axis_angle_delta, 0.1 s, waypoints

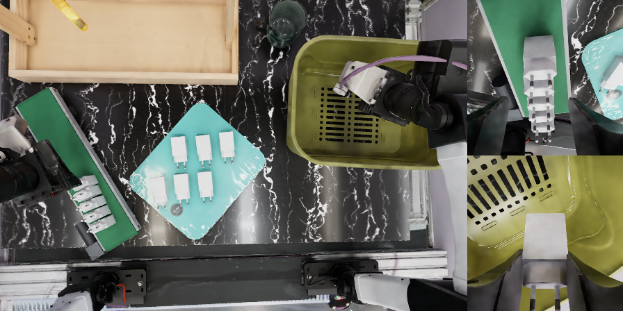R 435 -363 180, 36 -11 -93, 87 -33 37, 36. L 267 341 156, 12 1 -99, 38 -93 4, 56. Camera 313 0 741, 1 -4 -100, -2 -100 4

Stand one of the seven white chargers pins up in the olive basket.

right position: 2.1 -4.8 -2.6; rotation: -0.19 0.62 0.76 9.8; gripper: 2.4
left position: -0.1 0.1 0.0; rotation: 0.71 -0.68 0.20 0.6; gripper: 5.6
